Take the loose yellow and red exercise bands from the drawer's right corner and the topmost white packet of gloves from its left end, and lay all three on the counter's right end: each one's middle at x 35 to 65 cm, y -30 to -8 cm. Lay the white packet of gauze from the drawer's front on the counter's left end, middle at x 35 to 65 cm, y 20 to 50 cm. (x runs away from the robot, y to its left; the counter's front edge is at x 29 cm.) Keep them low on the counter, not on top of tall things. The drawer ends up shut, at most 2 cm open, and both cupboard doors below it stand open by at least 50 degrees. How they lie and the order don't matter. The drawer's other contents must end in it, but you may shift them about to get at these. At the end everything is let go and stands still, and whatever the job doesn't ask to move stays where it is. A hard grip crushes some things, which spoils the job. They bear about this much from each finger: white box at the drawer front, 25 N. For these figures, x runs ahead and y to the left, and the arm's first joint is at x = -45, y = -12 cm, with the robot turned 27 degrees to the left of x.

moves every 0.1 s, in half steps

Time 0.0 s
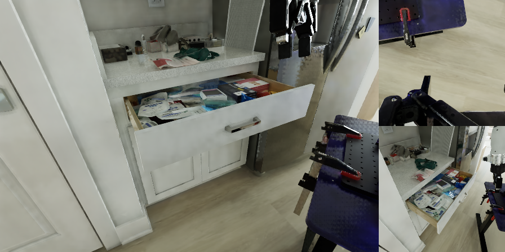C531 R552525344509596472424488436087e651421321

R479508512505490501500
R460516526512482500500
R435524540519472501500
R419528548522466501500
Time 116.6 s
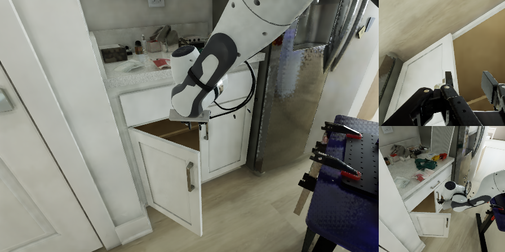C531 R501605419507594534402500518040e561481322

R544494563498472501500
R544498563501472502500
R542500564501470502500
R542504564502470503500e512464579
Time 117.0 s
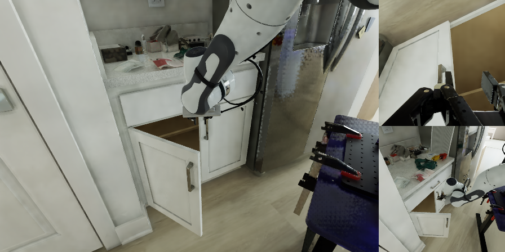C531 R507607432502592538400501503040e560480331

R539506563502470503500
R539510563502470503500
R536510562502470503500
R535512563505468504500
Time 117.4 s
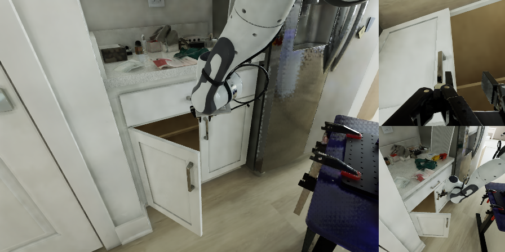C531 R513611444496591542401501488040e561480344

R530512563505468504500
R527514565506468506500
R523514567506468506500
R520518569507468505500
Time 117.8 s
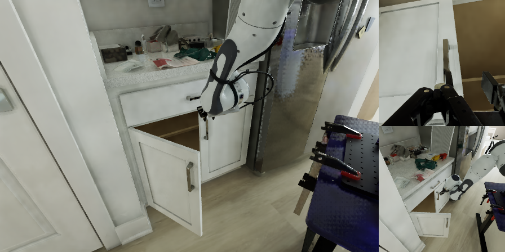C531 R518615456488589544404501472040e565482360

R517520573507470505500
R506528570506474503500
R498540571505478504500
R485554562505486504500
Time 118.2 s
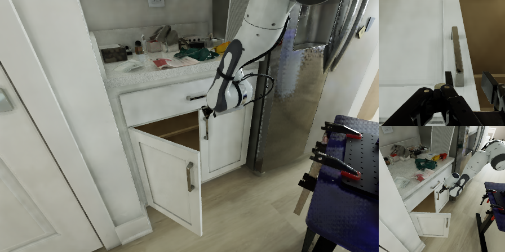C531 R521619467481588544408501460040e572485375

R477560551504492502500
R472560540504494502500
R471556526
R474548520
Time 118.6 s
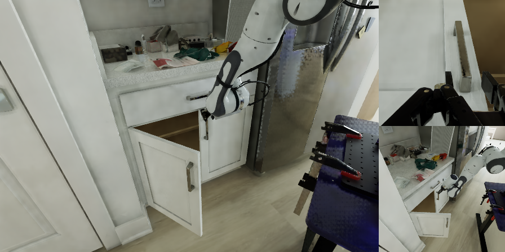C531 R519626473479587545409500458040e573494380

R481540518
R485532518
R490526515
R493524511
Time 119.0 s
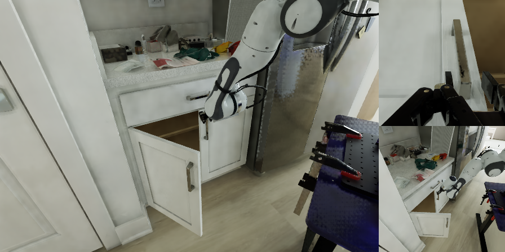C531 R517630475478586546410500457040e574500381

R494524510
R496524509
R496524509
R500520507
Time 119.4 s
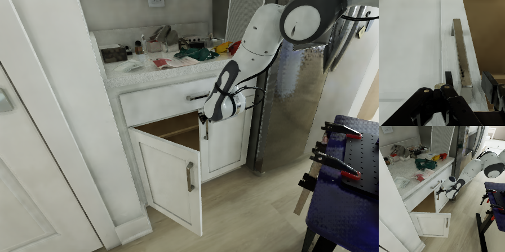C531 R516632477478586546410500457040e574503381

R500516504
R501512502
R502510499
R502508499
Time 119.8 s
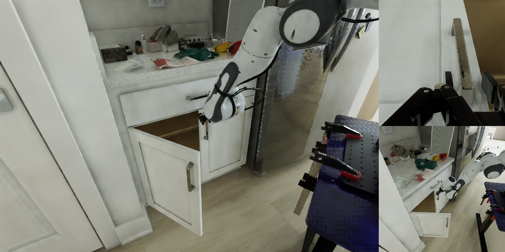C531 R516633477478586546410500457040e574505381

R502508499
R502506499
R502504499
hold
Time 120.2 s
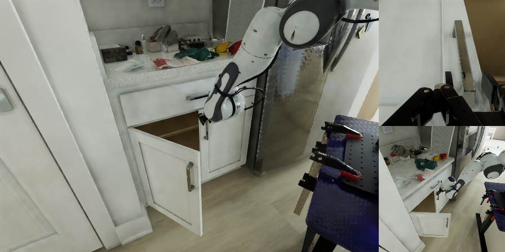C531 R516634478479587545410500457040e574505381

hold
hold
hold
hold
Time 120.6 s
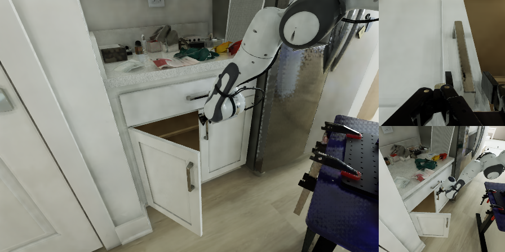C531 R516634477479587545410500457040e574505381

hold
R502500499500500500460
R502500499500500500460
R502500499500500500463
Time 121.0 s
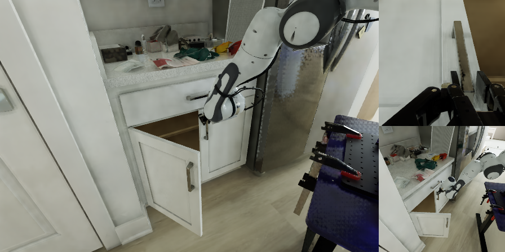C531 R516634477479587545410500457022e574505381

R502500499500500500473
R502500499500500500483
R496496493500500500486
R496496493500500500486
R496496493500500500486
R496496493
R496496493
R496496493
R496496493
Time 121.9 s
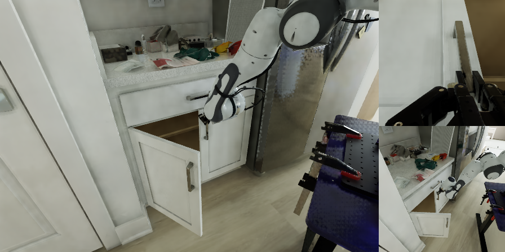C531 R516634477479587545410500457014e574505381

R503496482500496500490
R511496471500492500490
R523496452497484499490
R533496434495478499490
R545496418492472498490
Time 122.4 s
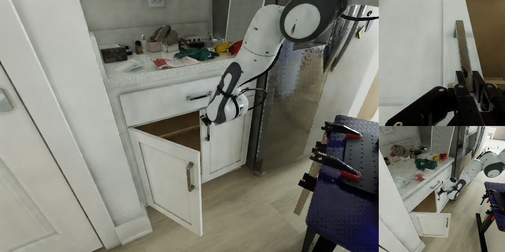C531 R519634473477586545412501453014e575502383

R555496408488468495490
R563496403487464494490
R570496401486464492490
R575496403486464492490
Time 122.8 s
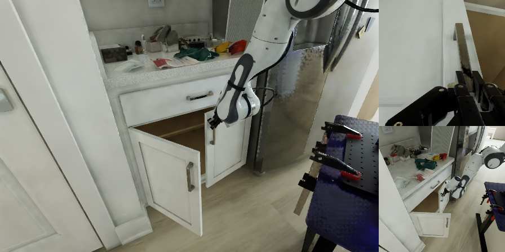C531 R526634463474589537420501441014e582493389

R577494406486464492490
R581494409488464491490
R584494414489464493490
R586494417489464493490
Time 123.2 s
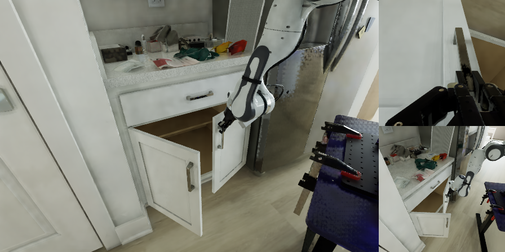C531 R536634452473592528430501428014e590485395

R586494422489466493490
R588494428490466492490
R588494432491466493490
R590492436491466493490
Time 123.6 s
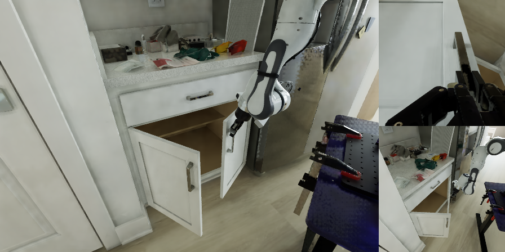C531 R549634444474595520442501418014e598480399

R590492440491466493490
R590492445493466492490
R591492449493466492490
R591492454494466494490
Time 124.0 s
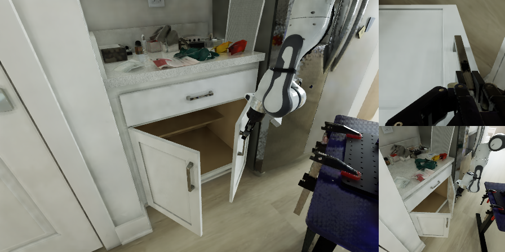C531 R562634437476596513456501410014e607476402

R593492457494466494490
R595492460495466496490
R595492465495466496490
R593490469496466498490
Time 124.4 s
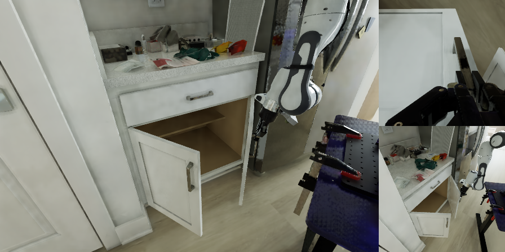C531 R575634433477597508470501405014e616474405

R584490474497470499490
R568490478497474499490
R556490481497478499490
R546490484497482499490
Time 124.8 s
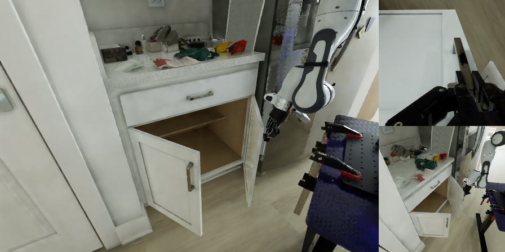C531 R585634431477597505481501402014e625473407

R539490487497484499490
R534490487498486501490
R530490487498486501490
R527490487498488501490
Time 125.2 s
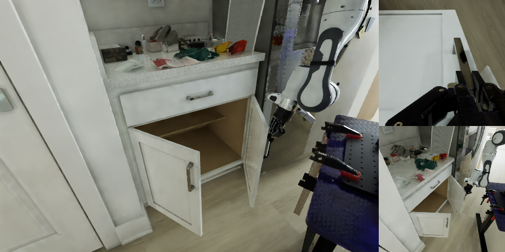C531 R590634431477597504486501401014e629473408

R525490488498488501490
R525490488498488501490
R522490487498488501490
R518490487498490501490
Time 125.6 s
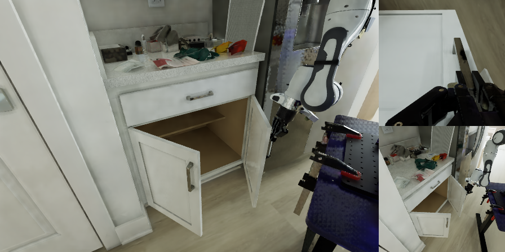C531 R592634430476597503489501401014e631472408

R512490488498492501490
R507490489498494501490
R506490487
R506490487498494501526
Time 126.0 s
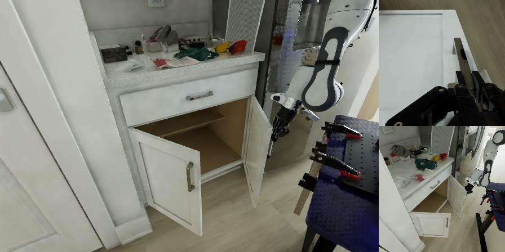C531 R593634430476597503489501401014e632472408

R506490487498494501526
R505490488498494501525
R503488498501496502516
R500486507501498502506
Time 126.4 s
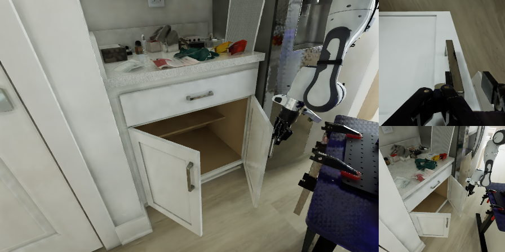C531 R594635427477597501491499400040e633472408

R496486514
R493486516
R495490515
R497494511
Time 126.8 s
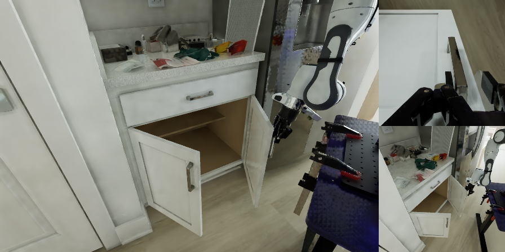C531 R594633428476597501491499400040e634471408

R499498505
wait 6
R504484500
R509464499
R518434499
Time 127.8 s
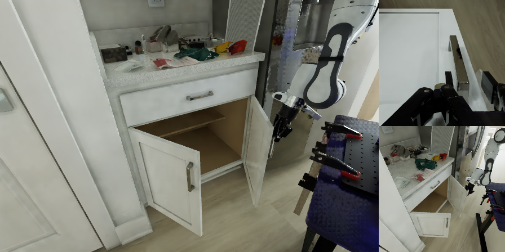C531 R594631429476597502492500400040e636469407

R524406497
R530390496
R534382494
R530396492
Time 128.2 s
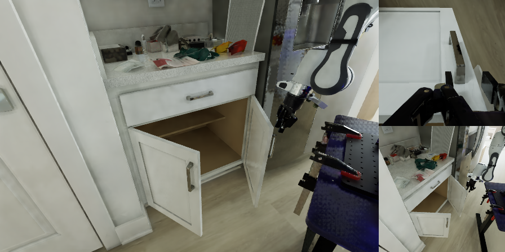C531 R597618430475597501492499400040e644458401

R527412491
R517442490
R509466492
R501484495
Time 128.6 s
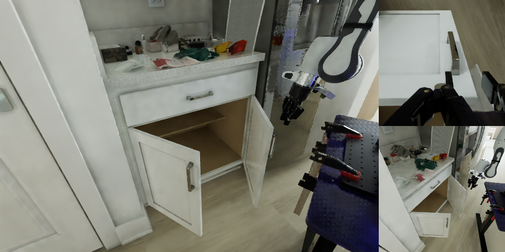C531 R600610429476597501491499400040e649450395

R496492498
R497494502
R498494504
R499496505
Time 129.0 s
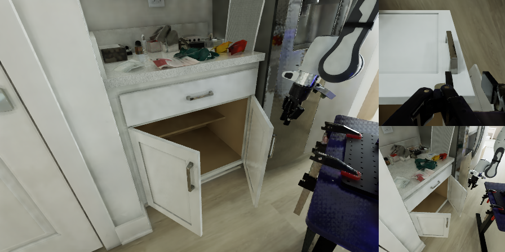C531 R600609428476597501492499400040e649450395

R500496504
R499496503
hold
hold
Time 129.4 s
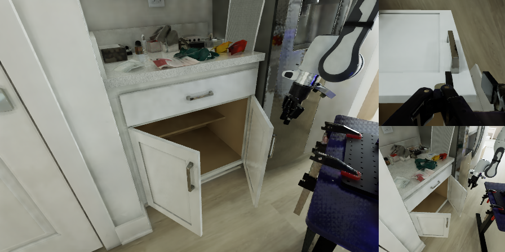C531 R600609429476597502492500400040e649449394

hold
hold
hold
hold
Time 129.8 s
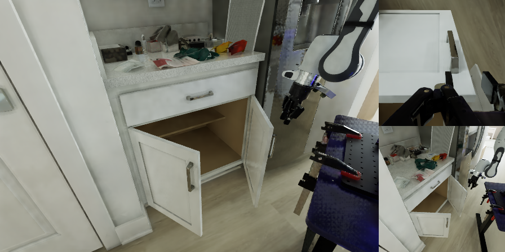C531 R600609428476597502492500400040e649449394

hold
hold
hold
hold
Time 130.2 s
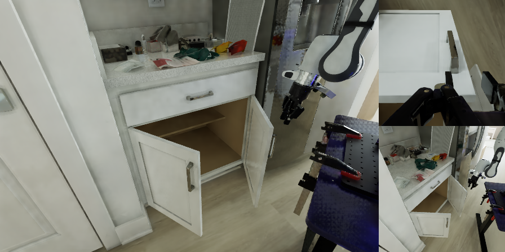C531 R600609428476597502492500400040e649449394

hold
hold
hold
hold
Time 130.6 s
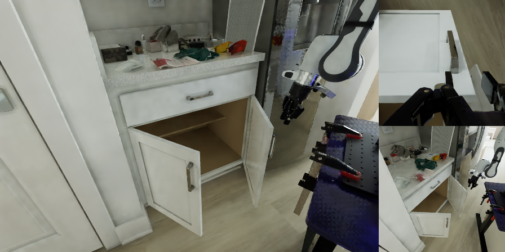C531 R600609428476597502492500400040e649449394

done
